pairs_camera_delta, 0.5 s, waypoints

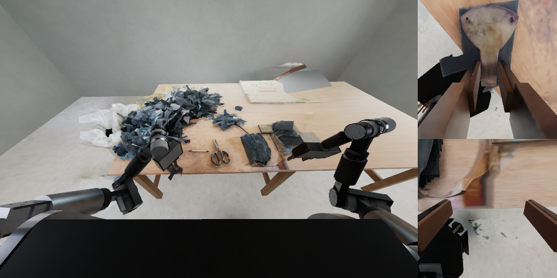R 481 110 641, -1 46 89, 100 2 0, 74. L -200 163 682, 0 67 75, 57 -61 54, 17. Base. Camera 656, 0 -66 -75

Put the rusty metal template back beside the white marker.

R: position x=+0 y=+0 z=+0 | L: position x=+50 y=-18 z=+23 rotation rx=+0.1 ry=-0.3 rz=-0.3 grip=-17 | base forward=+0 left=+0 turn_left=+0.1
